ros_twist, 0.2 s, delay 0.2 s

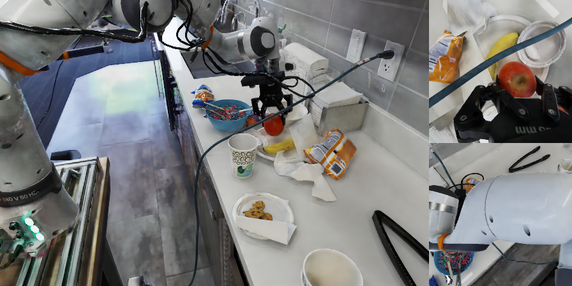R 677 246 58, 2 -39 -92, -73 62 -29, 68. Camera 299 -532 564, 17 81 -56, 97 -23 -3

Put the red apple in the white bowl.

twist: {linear: {x: 0.025, y: 0.047, z: 0.044}, angular: {x: 0.01, y: 0.07, z: 0.72}}
gripper: {position: 0.027}
